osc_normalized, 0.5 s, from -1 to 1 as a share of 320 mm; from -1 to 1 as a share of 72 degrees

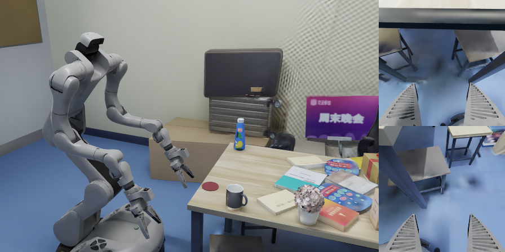R 437 -249 -106, 50 -3 -87, -1 -100 2, 119. L 454 231 -94, 53 1 -85, 1 -100 -1, 119. Base. Camera 1054 -1476 930, -31 89 -34, 94 33 0

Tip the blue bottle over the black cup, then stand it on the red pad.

[0.000, 0.000, 0.000, 0.000, 0.000, 0.000, -0.99, 0.000, 0.000, 0.000, 0.000, 0.000, 0.000, -0.98, 0.065, -0.042, 0.000]
